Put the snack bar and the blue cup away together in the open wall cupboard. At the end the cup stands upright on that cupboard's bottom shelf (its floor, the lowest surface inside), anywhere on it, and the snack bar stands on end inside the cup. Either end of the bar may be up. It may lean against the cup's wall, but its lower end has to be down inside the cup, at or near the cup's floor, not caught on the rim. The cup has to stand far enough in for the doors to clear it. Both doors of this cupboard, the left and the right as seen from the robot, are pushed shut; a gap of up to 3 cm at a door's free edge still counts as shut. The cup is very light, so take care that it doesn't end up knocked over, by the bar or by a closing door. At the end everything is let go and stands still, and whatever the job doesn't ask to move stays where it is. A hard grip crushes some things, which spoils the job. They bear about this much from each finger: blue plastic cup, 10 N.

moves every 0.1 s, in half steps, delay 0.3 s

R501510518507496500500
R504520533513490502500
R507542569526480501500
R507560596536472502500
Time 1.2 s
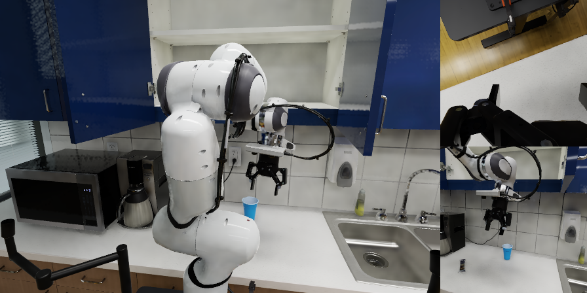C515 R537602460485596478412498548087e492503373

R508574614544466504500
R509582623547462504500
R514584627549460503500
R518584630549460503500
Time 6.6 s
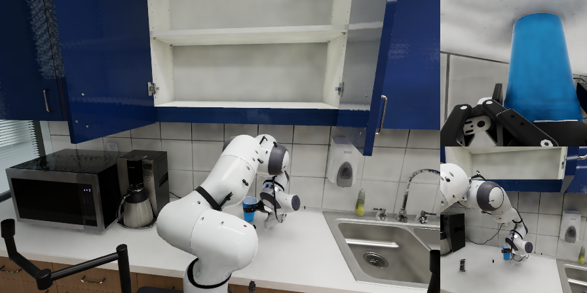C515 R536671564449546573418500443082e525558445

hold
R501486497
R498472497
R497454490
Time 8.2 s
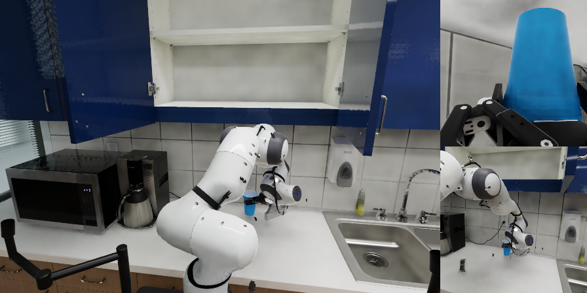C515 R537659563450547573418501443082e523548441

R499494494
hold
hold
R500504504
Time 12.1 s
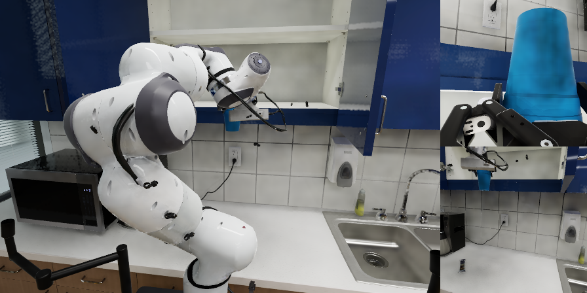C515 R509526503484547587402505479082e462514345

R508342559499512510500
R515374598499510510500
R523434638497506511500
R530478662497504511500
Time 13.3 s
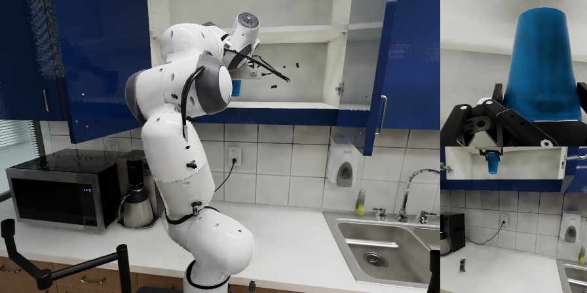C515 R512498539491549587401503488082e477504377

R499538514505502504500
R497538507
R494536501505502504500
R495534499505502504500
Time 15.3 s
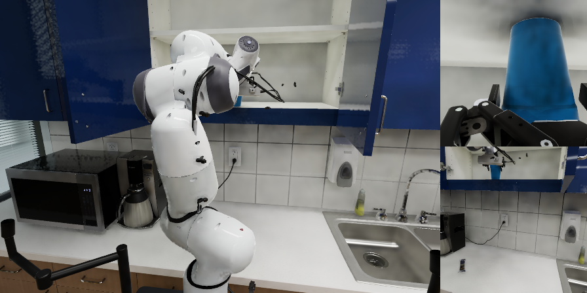C515 R513511545491547588400500490087e480504380

R509494429
R508490409
R502470389
R500452376
R497444380
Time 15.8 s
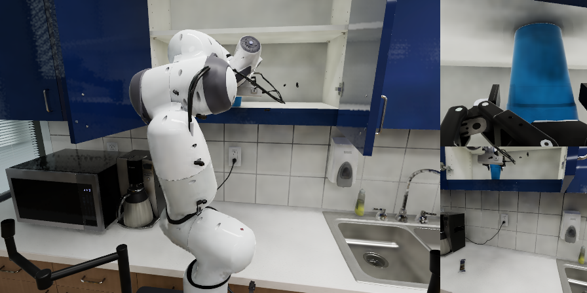C515 R515510540492546589400500491087e478504376

R496446390
R493470427
R493492462494498501500
R493510488492498502500
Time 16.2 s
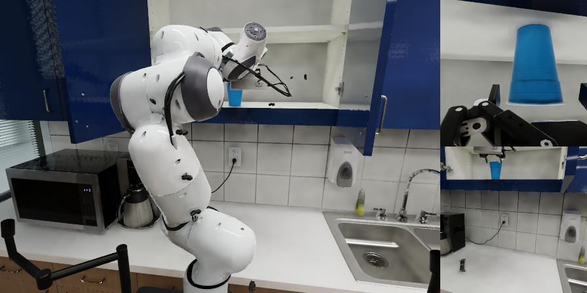C515 R516502524492545589400501491087e472506365

R496516500492498502500
R498514504492500502500
R498510504494500501500
R500506504
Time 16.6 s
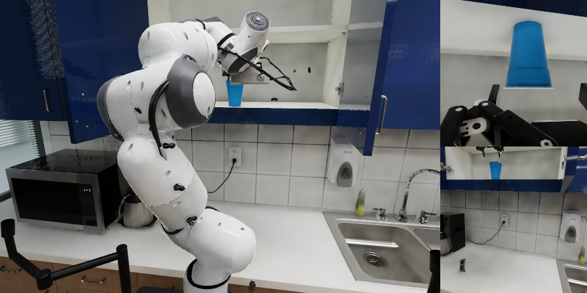C515 R516498517492545589401501490087e469507360

R502504503
R502500503
R502496503
R500494504
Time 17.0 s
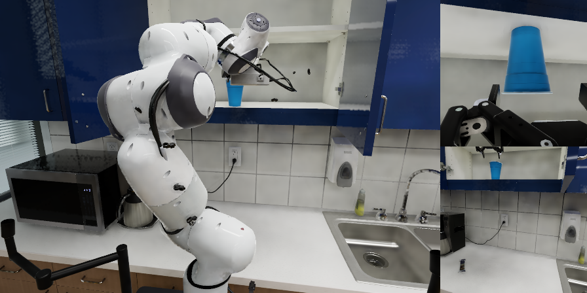C515 R515500517491546588401501489087e469507360

R500494504
R500494504
R499496503
hold
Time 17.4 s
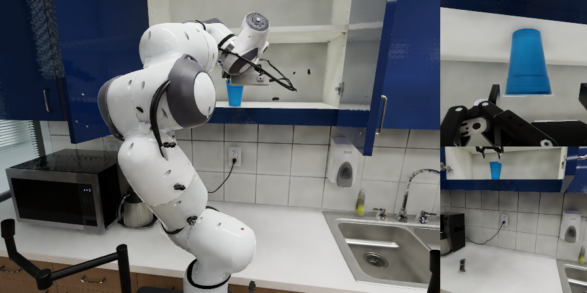C515 R516500517491547588401500490087e469507360

hold
hold
hold
hold
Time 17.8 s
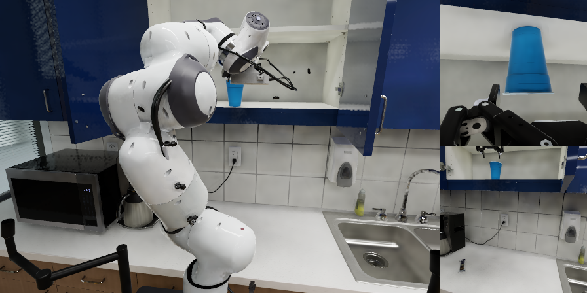C515 R516500517491547588401500490087e470507360

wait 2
R491520482496500498500
R478538464492498498500
R457572433485496495500
R439602404480496494500
R425634396476496491500
R417654398472494489500
R417674417469492488500
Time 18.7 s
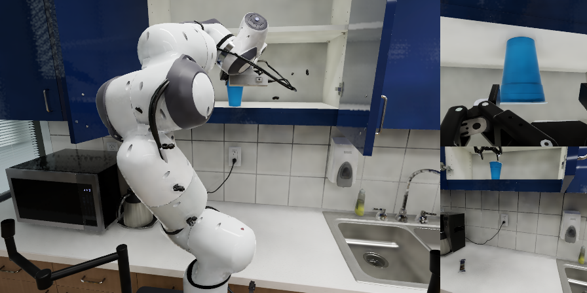C515 R513505515489552585401501487087e468508358

R420682438464492487500
R425688461464492487500
R429686475464490487500
R430686484465490489500
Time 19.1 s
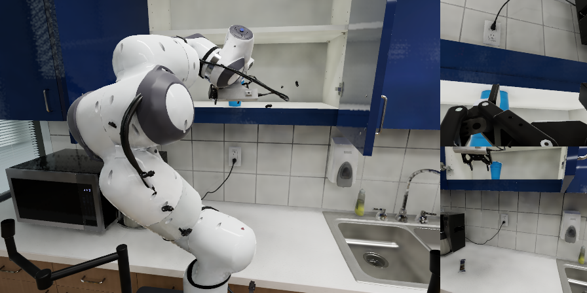C515 R501525504489565575402504483087e461513350

R433682489465490489500
R433680494468490489500
R434678500468488489500
R436678506468488489500
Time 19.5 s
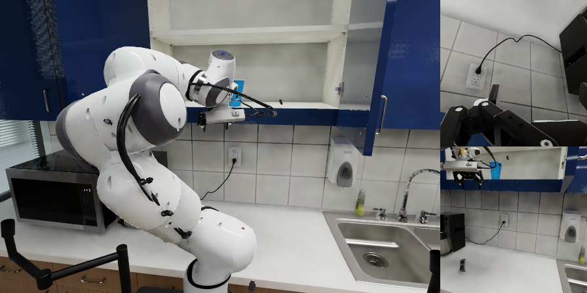C515 R490553500491580559403506477087e458514349

R437680512468488489500
R440680520468488489500
R442682528468488489500
R448682538466490490500
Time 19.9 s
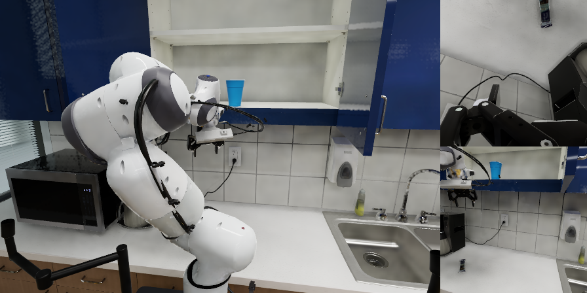C515 R480579499493591542405507470087e459512356

R448678550467490492500
R448674564469490495500
R445658568473490502500
R448624564480494510500
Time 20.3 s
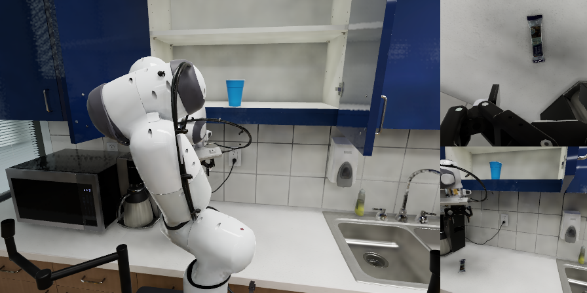C515 R472606501501597524407510464087e466507372

R443630572478494513500
R442646577474494511500
R436672576466492506500
R432692574462492502500
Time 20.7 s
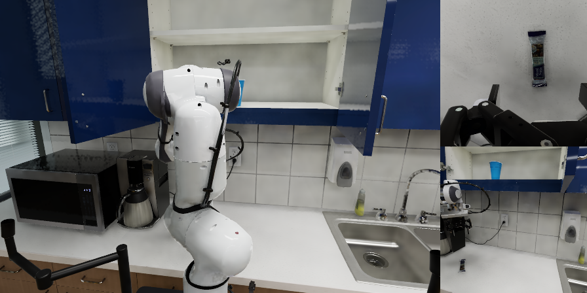C515 R468627507508599510410512459087e484507399

R432694569461492498500
R437686569463492497500
R446648558471492494500
R457614549478492495500
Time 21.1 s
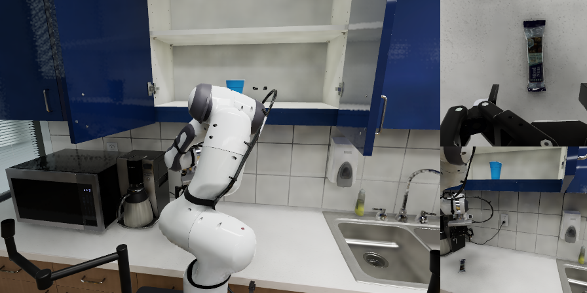C515 R463647518507600498411505455087e502521426

R470568532485492495500
R479532520492492495500
R485508509496492498500
R488500500498490497500
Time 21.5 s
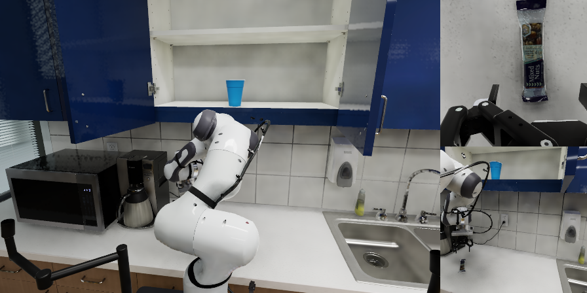C515 R457669525508598484411500454087e502542445

R490498495498490497500
R487502489498490497500
R488502491499490498500
R493500492499494498500
